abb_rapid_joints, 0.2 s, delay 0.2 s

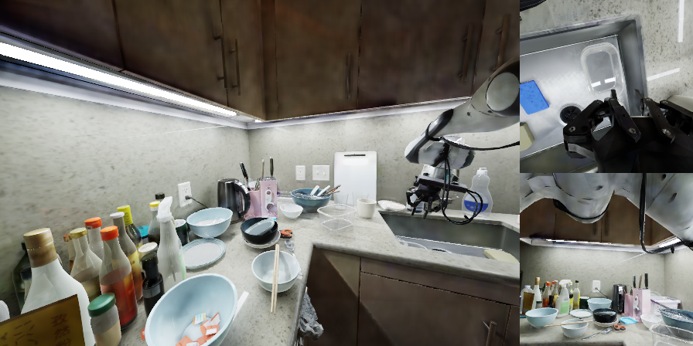R joints -51 41 -11 -86 25 122 1, 397 -583 241, 18 14 -97, 94 26 21, 35. Camera 260 403 572, 79 -59 -15, -60 -80 -5
MoveAbsJ [-51.2,40.9,-10.7,-86.0,24.9,122.1,1.2], vmax, fine, tool0;
g_MoveTo 35.3;

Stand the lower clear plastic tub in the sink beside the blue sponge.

MoveAbsJ [-42.9,31.8,-12.7,-96.7,24.0,127.2,15.4], vmax, fine, tool0;
g_MoveTo 35.7;
